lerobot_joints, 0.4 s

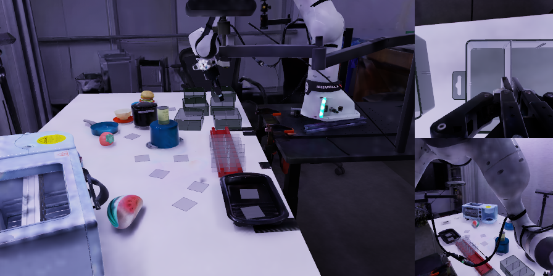R joints -25 34 -15 -119 -5 135 -30, 354 -351 58, -37 2 -93, 8 100 0, 7. Camera 500 1313 534, -4 -92 -38, -100 5 0
{"j1.pos": -24.7, "j2.pos": 34.1, "j3.pos": -15.0, "j4.pos": -118.9, "j5.pos": -4.6, "j6.pos": 134.8, "j7.pos": -29.6, "grip.pos": 8}

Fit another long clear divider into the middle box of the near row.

{"j1.pos": -25.3, "j2.pos": 35.9, "j3.pos": -14.4, "j4.pos": -118.2, "j5.pos": -3.7, "j6.pos": 136.0, "j7.pos": -29.7, "grip.pos": 0}
